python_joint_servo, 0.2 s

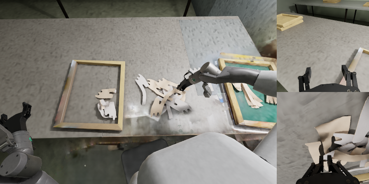R joints 103 67 -127 -100 -104 -41 -15, 431 -298 57, 26 23 -94, -68 73 0, 9. L joints 5 25 -36 -131 -41 61 16, 440 492 298, 90 36 -25, 37 -93 0, 72. Camera 131 74 791, 43 -14 -89, -31 -95 0
right.servo_j([1.795, 1.173, -2.214, -1.752, -1.811, -0.713, -0.255])
right.gripper.move(0.009)
left.servo_j([0.079, 0.431, -0.635, -2.292, -0.711, 1.068, 0.275])
left.gripper.move(0.072)

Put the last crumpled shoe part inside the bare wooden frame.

right.servo_j([1.754, 1.139, -2.217, -1.724, -1.796, -0.681, -0.234])
right.gripper.move(0.011)
